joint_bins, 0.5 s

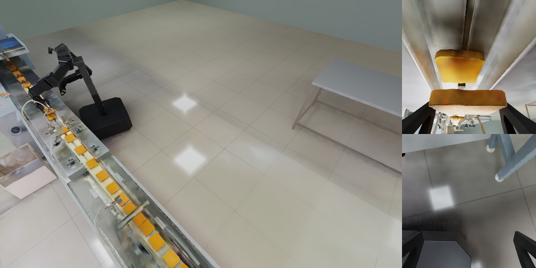R joints 22 9 0 -101 -2 1 46, 382 -257 -192, 54 -6 -84, 6 -99 11, 99. L joints 103 -72 -127 94 69 -40 -89, 426 506 85, -22 50 -84, -91 -41 -1, 68. Torso joints 120. Base. Camera -152 2570 1303, -34 -60 -72, -87 50 0

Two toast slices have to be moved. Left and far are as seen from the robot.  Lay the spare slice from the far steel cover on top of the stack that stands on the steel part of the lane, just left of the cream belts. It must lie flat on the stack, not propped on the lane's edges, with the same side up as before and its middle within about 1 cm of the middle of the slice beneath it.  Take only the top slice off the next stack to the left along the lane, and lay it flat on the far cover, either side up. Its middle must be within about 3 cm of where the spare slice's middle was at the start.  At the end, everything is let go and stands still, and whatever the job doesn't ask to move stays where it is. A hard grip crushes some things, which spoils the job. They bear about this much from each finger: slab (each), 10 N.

128 128 128 128 128 128 128 252 140 158 108 144 149 163 128 172 128 128 128 128
